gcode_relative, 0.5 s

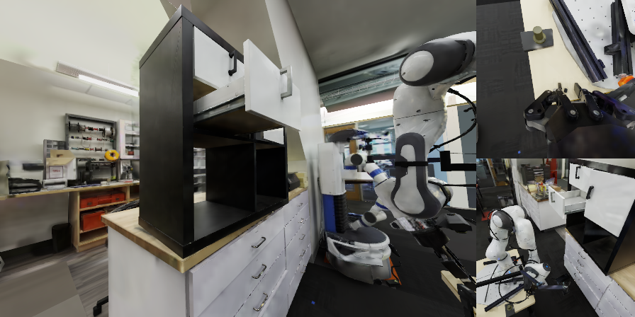R 95 -267 -126, -50 12 -86, 23 97 0, 38. Camera 391 519 265, 56 -82 5, -82 -57 -5

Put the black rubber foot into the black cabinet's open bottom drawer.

G91 G1 X-0.6 Y0.0 Z-0.1 A0.0 B0.0 C0.0 S37.3
